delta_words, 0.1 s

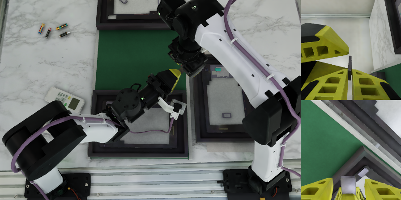R 81 693 318, 1 100 -1, 64 -1 -77, 35. L 60 703 302, 76 2 65, -2 100 -1, 3. Camera 856, -2 95 30, 100 3 0

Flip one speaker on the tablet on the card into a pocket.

R right 0 open 1 L right 0 close 3
